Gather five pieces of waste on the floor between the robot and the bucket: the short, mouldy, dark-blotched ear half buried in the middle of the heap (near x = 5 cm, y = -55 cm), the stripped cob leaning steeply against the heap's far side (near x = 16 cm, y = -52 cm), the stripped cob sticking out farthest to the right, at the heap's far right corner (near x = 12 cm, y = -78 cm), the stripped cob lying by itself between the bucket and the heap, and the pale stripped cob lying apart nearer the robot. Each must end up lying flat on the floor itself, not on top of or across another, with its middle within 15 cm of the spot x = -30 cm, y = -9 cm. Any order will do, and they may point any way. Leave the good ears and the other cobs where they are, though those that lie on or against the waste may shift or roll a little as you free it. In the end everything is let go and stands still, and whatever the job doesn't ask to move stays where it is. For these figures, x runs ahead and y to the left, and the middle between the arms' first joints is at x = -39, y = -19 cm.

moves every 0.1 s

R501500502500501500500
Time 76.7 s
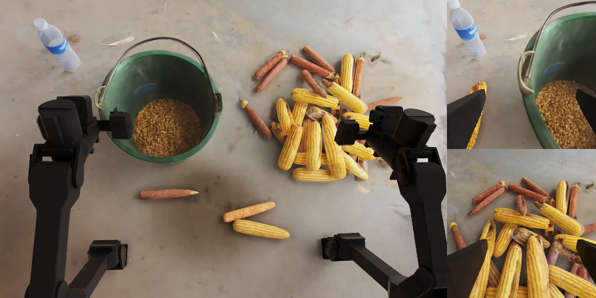C574 R603668316497567574600501503086 L437665315499563578600501501087

R506503508498504501500
R512505515496508503500
R518508523494512504500
R524511529493515504500
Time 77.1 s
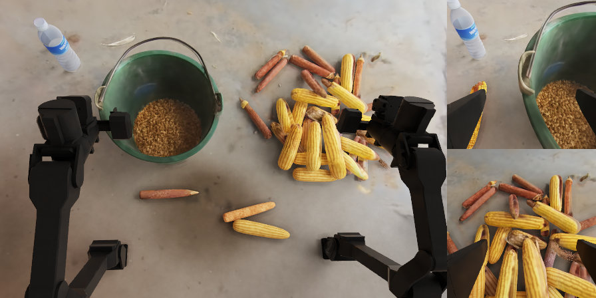C574 R608670323502571570600505492086 L437665315498563578600501501086

R529517535492518505500
R534522538491521505500
R539528539491523505500
R544533538491524505500
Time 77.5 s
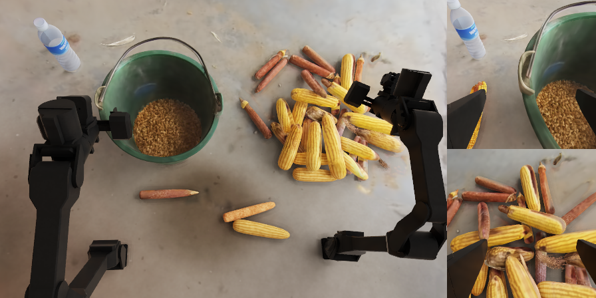C574 R622680339517580558592508462086 L437665315498563578600501501086

R547539536491525505500
R549543533492525505500
R549548528492525504500
R548549522493524503500
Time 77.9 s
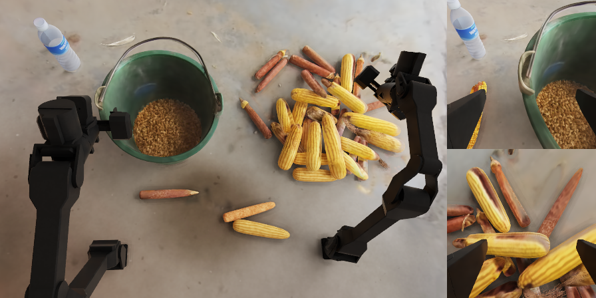C574 R642698352529587540573507432086 L437665315498563578600501501086

R546549516494522503500
R542547511495520502500
R536542507495517502500
R529537503496514501500
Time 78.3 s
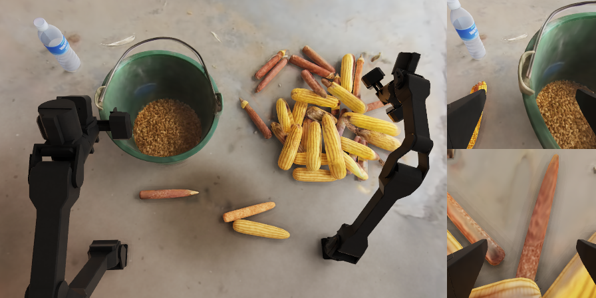C574 R658717356535590525553503415086 L437665315498563578600501501086

R521527501497510500500
R513516500498507500500
R506507500499503500500
hold
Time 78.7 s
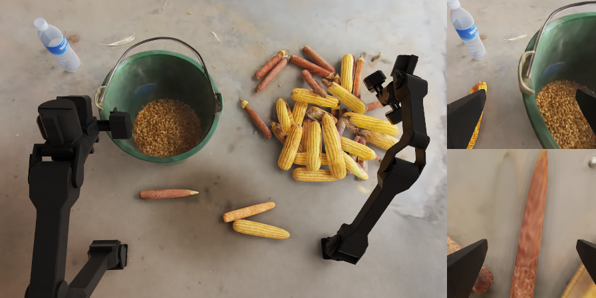C574 R662722356537591520546501411086 L437665315498563578600501501086

hold
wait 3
R501505501500500500480
R502510501500499501480
R502513501500499501477
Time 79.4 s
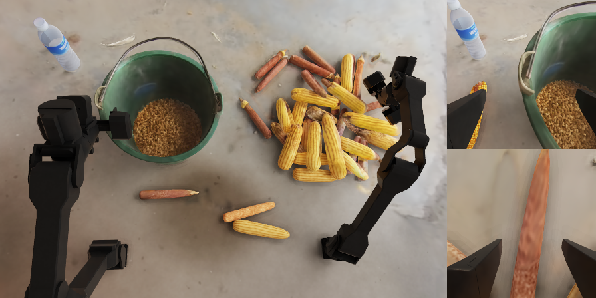C574 R663725357536591520547501412058 L437665315498563578600501501086

R503513501499499500492
R503513501499500500492
R503512501500500500506
R503511500
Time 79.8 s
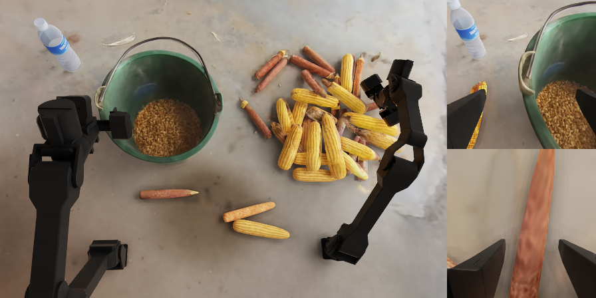C574 R663729357536591520547500412051 L437665315498563578600501501086

R502508501
R500504501500500500460
R500502500500500500460
R500500500500500500465
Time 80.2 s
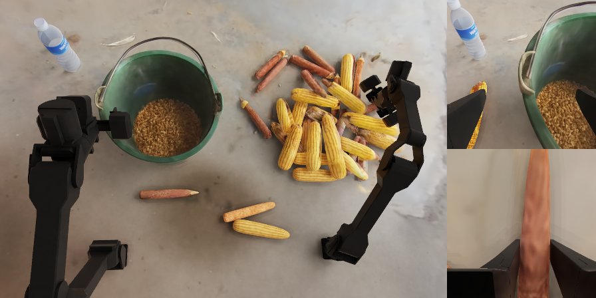C574 R664731357536591520547501412023 L437665315498563578600501501086

R500501500500500500478
R501500499500500500479
R501500499500500500479
R506499501
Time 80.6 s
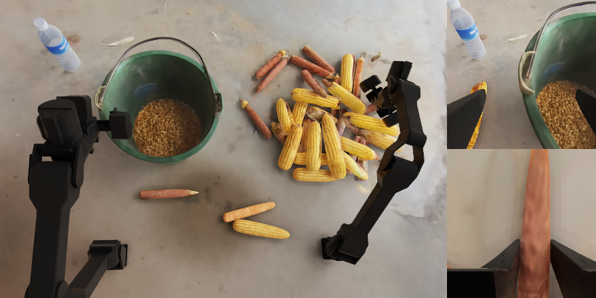C574 R664731357536591520547501412022 L437665315498563578600501501086

R509498503
R513495504
R512495505
R512491504
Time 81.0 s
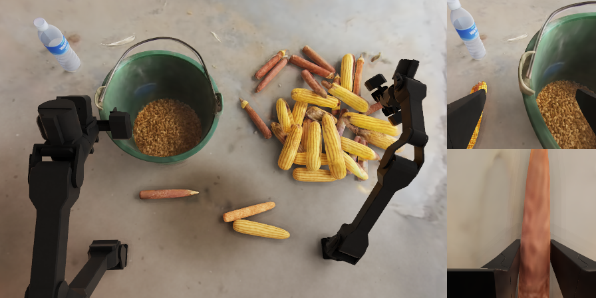C574 R668731358536591520547501412022 L437665315498563578600501501086

R511488503502500499490
R510478499504500498490
R508469496506500497490
R494463489505499497490
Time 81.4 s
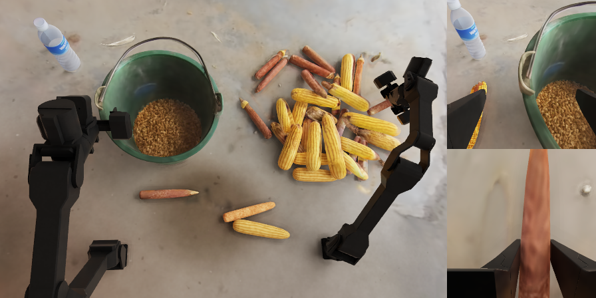C574 R672721357538589524547504412022 L437665315498563578600501501086

R479463484503498498490
R471470484
R472474486501498500490
R484486492
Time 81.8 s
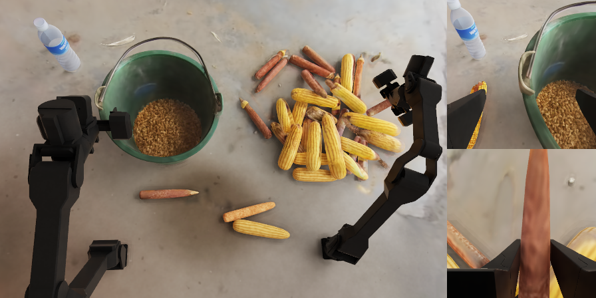C574 R662710352539588527550505413022 L437665315498563578600501501086

R495496497
hold
hold
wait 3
R494497501500499500490
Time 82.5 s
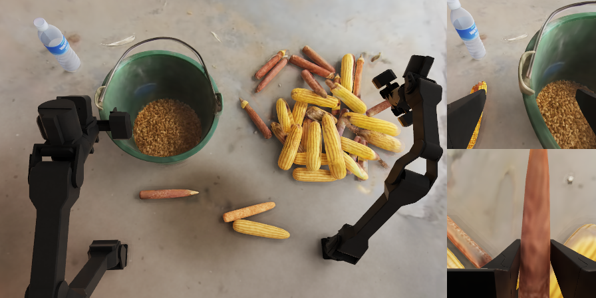C574 R662709351538588527550505414022 L437665315498563578600501501086

R477493502500493500490
R454488502499486500490
R431484499498479500490
R413480493498473500490
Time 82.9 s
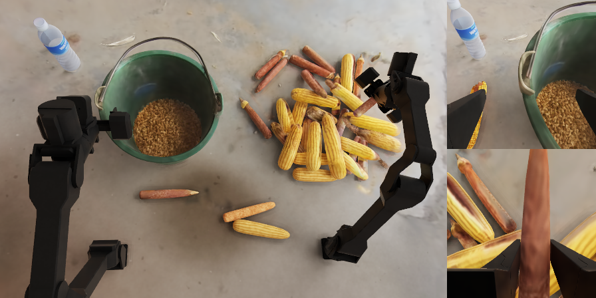C574 R641704351532589533567504426022 L437665315498563578600501501086

R400477483497467500490
R393477470497463500490
R391478455498460499490
R394483440498457499490
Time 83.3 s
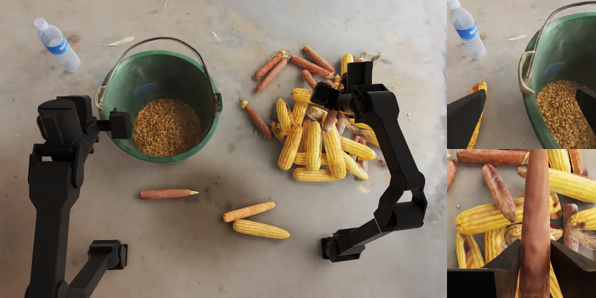C574 R597694337511590542596502471022 L437665315498563578600501501086

R404487428498456499490
R417491419498456499490
R432496413498457498490
R447499413499459498490
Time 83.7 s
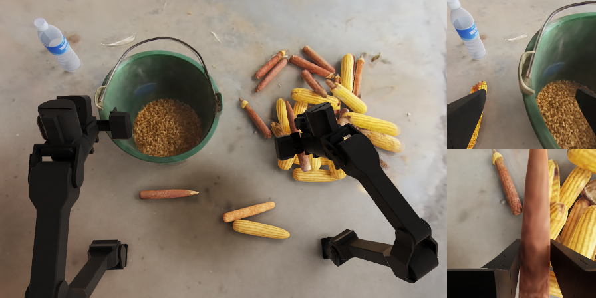C574 R567691307489591540597501524022 L437665315498563578600501501086

R462503417500462499490
R474505424500465499490
R484507434500469499490
R491508447500475499490
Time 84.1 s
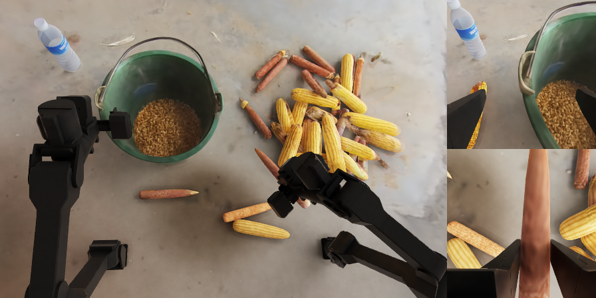C574 R556692273471591529571500571022 L437665315498563578600501501086

R496506462500482500490
R499504477500489500490
R500501491500496500490
R500501498
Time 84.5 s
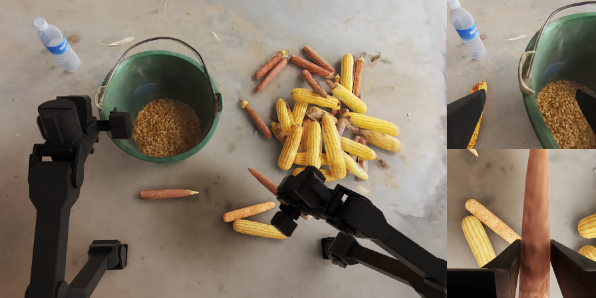C574 R555693264467591525560500580022 L437665315498563578600501501086

hold
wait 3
R492503498500497500490
R472510494500491500490
R447522485501482500490
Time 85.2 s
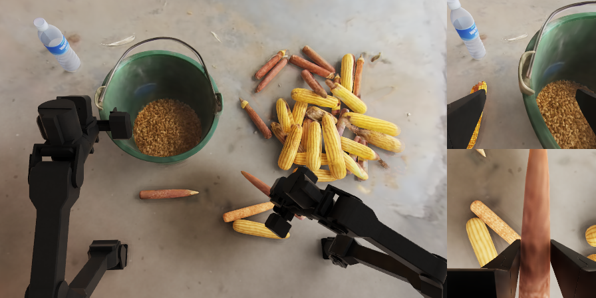C574 R548696263466591522554500584022 L437665315498563578600501501086

R428533470501476500490
R422543453500472500490
R428549439500471500490
R440549433500473501490
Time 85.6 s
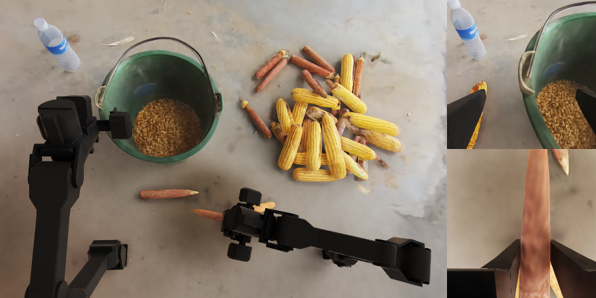C574 R520714243460591508518500598022 L437665315498563578600501501086

R459543439500478500490
R477527460500486500490
R492511483500494500490
R499502497
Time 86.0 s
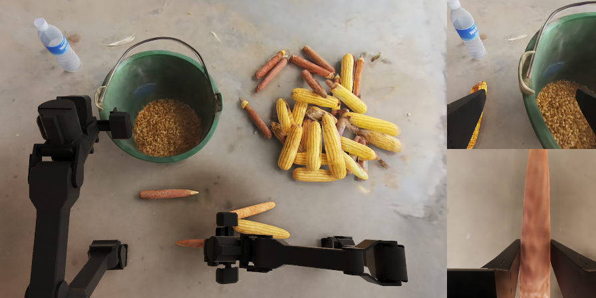C574 R512724229459591501501500600022 L437665315498563578600501501086

hold
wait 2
R498506500
R496511501
R496514500
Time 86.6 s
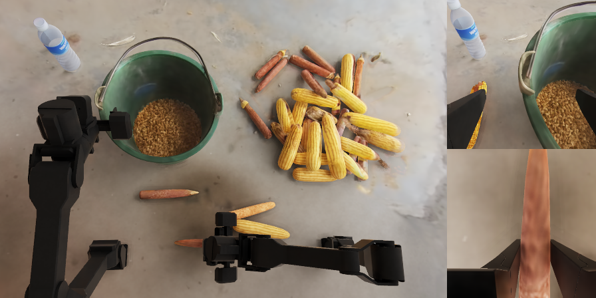C574 R511726229459591501502500600022 L437665315498563578600501501086

R497514500
R498513499
R498510500
R499506500500500500517
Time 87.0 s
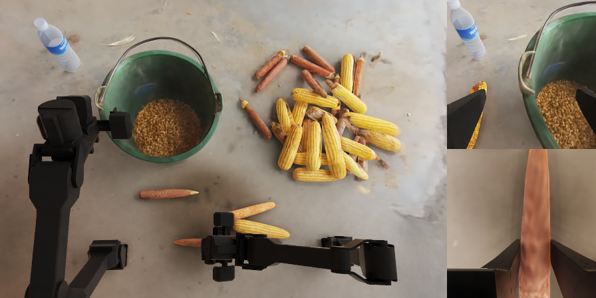C574 R510731229459591501502500600022 L437665315498563578600501501086

R500502500500500500517
R500500500500500500516
hold
hold
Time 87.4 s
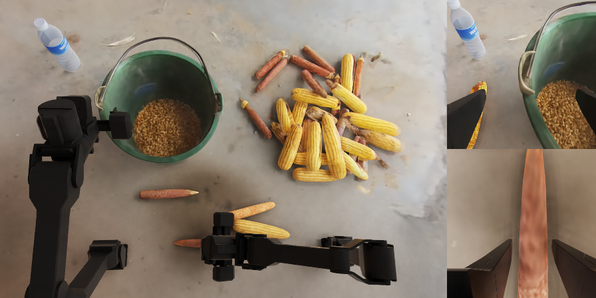C574 R510731229459591501502500600038 L437665315498563578600501501086

hold
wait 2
R504490500
R506479501
R511470509500503500500
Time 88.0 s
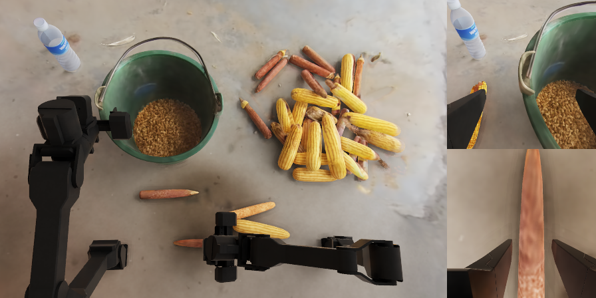C574 R512726230459591501502500600038 L437665315498563578600501501086

R516466517500505499500
R522466527499507498506
R525468532499508498506
R526470534499509498508
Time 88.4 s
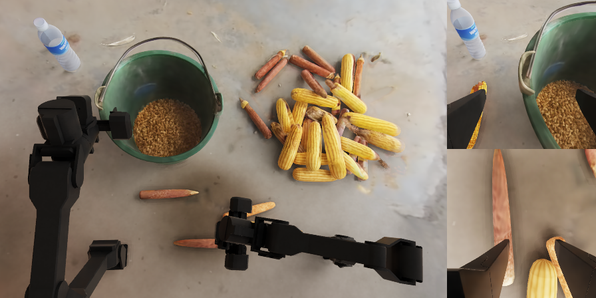C574 R520713241462592504512500599044 L437665315498563578600501501086

R526470534499509498500
R522475530499508498506
R519478525499506499500
R510488512499503500500
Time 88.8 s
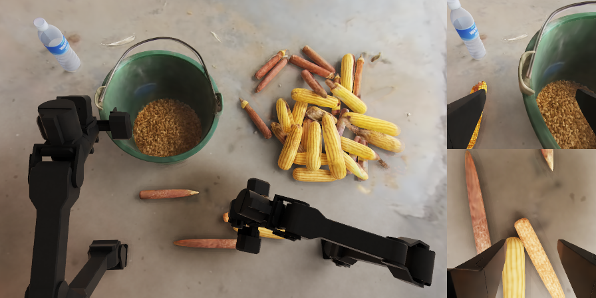C574 R528703252465593507522501597049 L437665315498563578600501501086

R503495504
hold
hold
hold
R499499504500501500500
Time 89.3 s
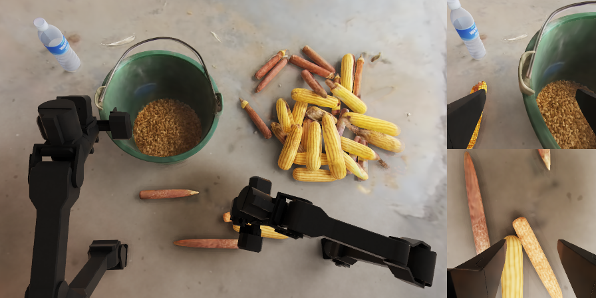C574 R529702252464593506522502597049 L437665315498563578600501501086

R498497515500505499500
R498494532500510499500
R499490549500515500500
R503487564500520500500
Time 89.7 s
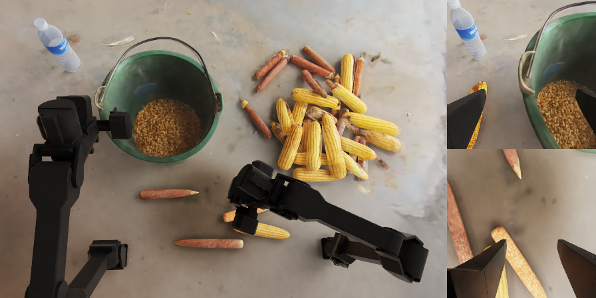C574 R527700267466593511537502593049 L437665315498563578600501501086

R511488577499523499500
R520489586499525499500
R532491592499527499500
R546493595499529499500
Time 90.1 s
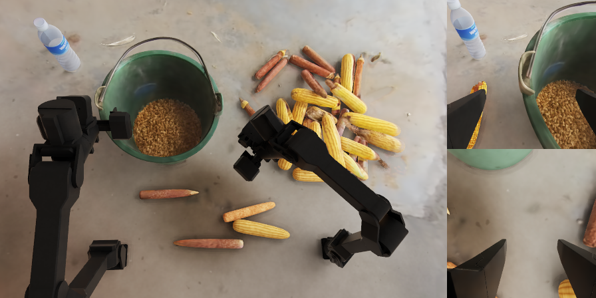C574 R536696303474594521568503573049 L437665315498563578600501501086

R559495593499530499500
R571497587499529500500
R580500578499528500500
R585503566498526500500
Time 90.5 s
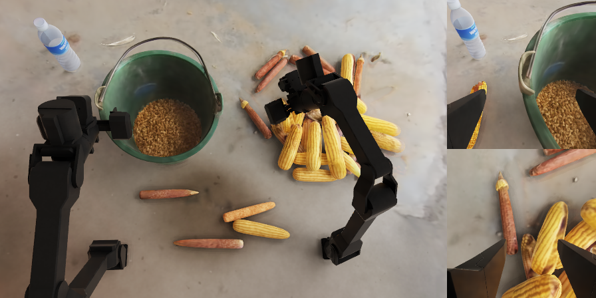C574 R565696337485595528591503541049 L437665315498563578600501501086

R584505553498524499500
R578504540499521500500
R567505528499518500500
R551505518499513500500
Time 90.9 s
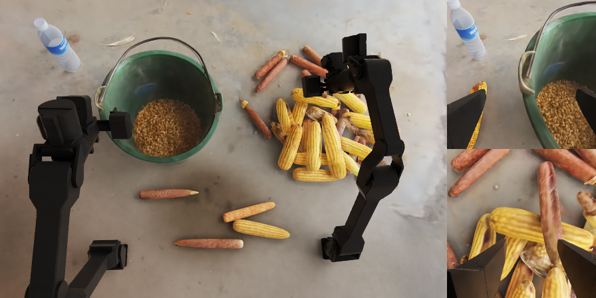C574 R595698353493595529599503514049 L437665315498563578600501501086

R530503509500507500500
R511500504
R502500501
hold
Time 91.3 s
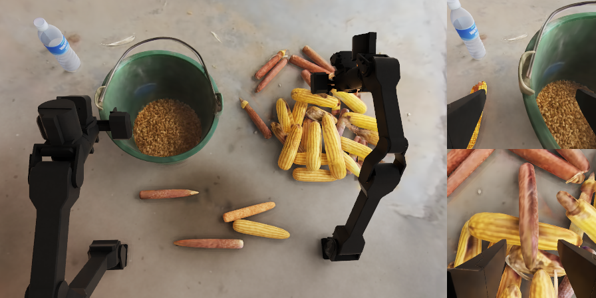C574 R600699354494595529600504509049 L437665315498563578600501501086

hold
hold
hold
R500504501
R500510503
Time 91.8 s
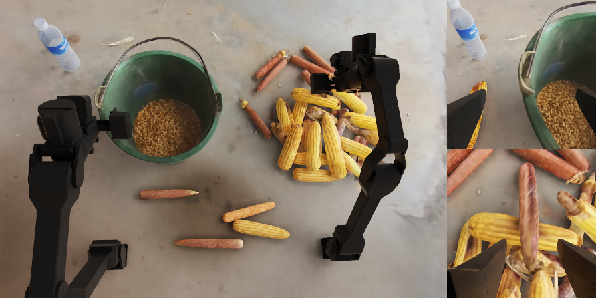C574 R600700354494595529600504509049 L437665315498563578600501501086

R499513504
R499513504500499499500
R499514503
R499515503
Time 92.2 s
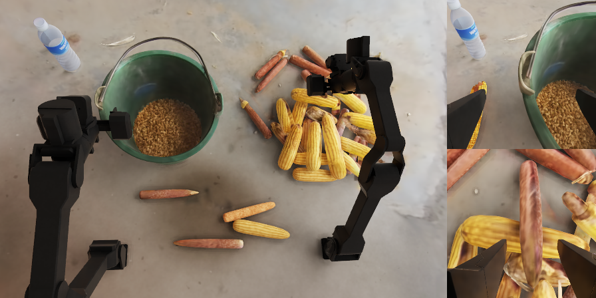C574 R599705356494595530599503510049 L437665315498563578600501501086

R499514502
R500513502
R500511501
R501508501
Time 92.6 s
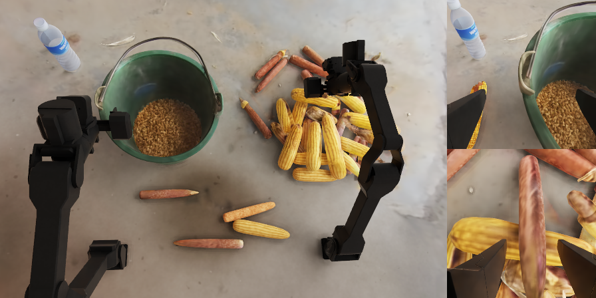C574 R599710356494595529599503511049 L437665315498563578600501501086

R501504501500500500460
R500501500500500500460
R500501500500500500465
R500501500500500500480
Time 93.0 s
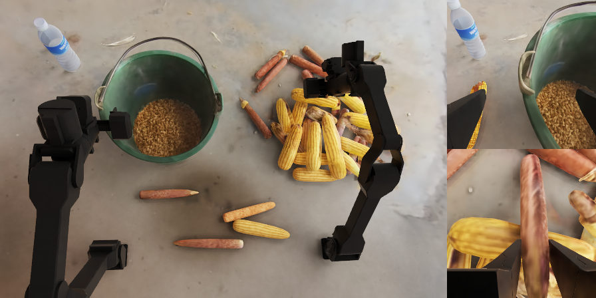C574 R599711356494595530599503511020 L437665315498563578600501501086

R500500500500501500480
R500501499499500500480
R500490496
R501480493
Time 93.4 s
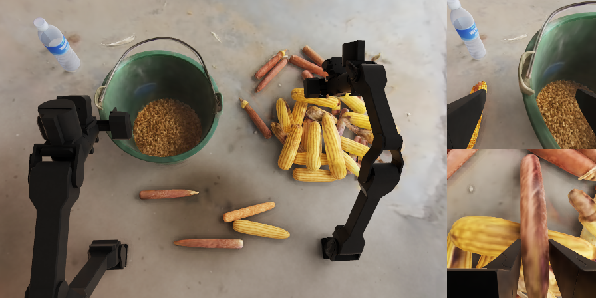C574 R599709356494596529599503511020 L437665315498563578600501501086

R498472487502500500490
R496469483503500500490
R489469476509498500490
R482469470514496499490
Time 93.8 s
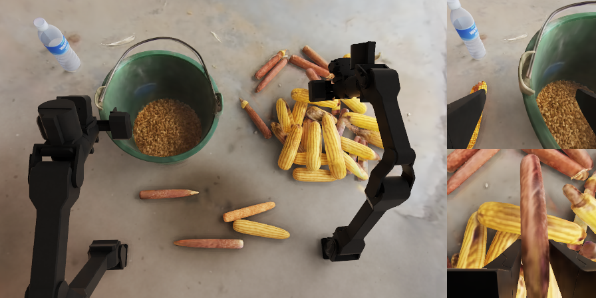C574 R596697348494593537599502513020 L437665315498563578600501501086

R481471472515495499490
R484477475512496499490
R492489486507498500490
R497497495
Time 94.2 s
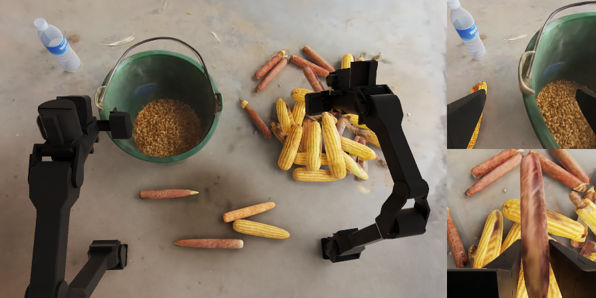C574 R591689340493587549598498518020 L437665315498563578600501501086

hold
hold
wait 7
R494499497500499499490
R479498489501495499490
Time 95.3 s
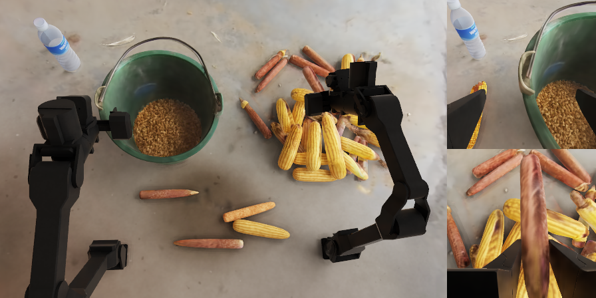C574 R589689339492587549598498519020 L437665315498563578600501501086

R459498476504489500490
R443499463505484500490
R434499449507481500490
R433501438508479501490
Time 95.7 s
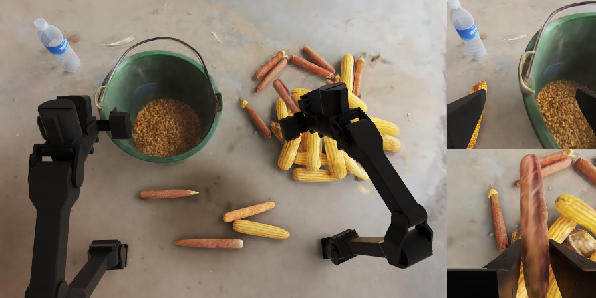C574 R566688321480582553591496541020 L437665315498563578600501501086

R439506429508477502490
R448510425507477502490
R459511426507478503490
R469513431506480503490
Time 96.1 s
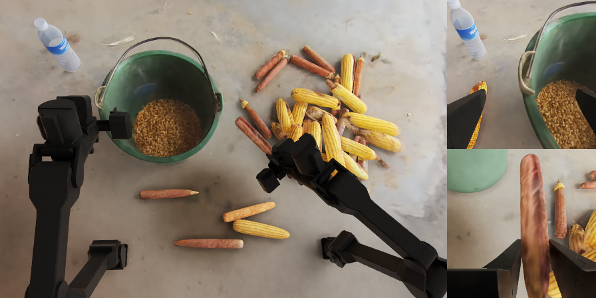C574 R547691291461576552574493567020 L437665315498563578600501501086

R479514442505482503490
R487511456504487503490
R494507474502492502490
R498502490501497501490
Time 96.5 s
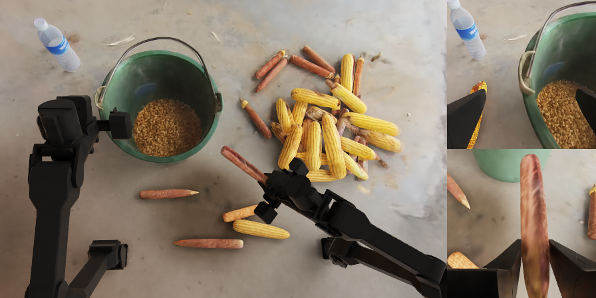C574 R542695276450572548563492577020 L437665315498563578600501501086

hold
hold
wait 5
R497502497500498500490
R487507490501495501490
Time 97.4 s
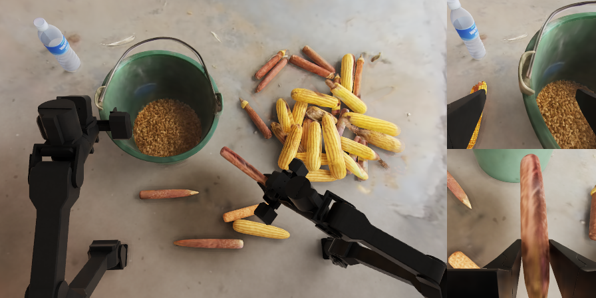C574 R542695275450572548562492578020 L437665315498563578600501501086

R475516478502490501490
R466523465502485502490
R463529452502481502490
R464532441502479503490
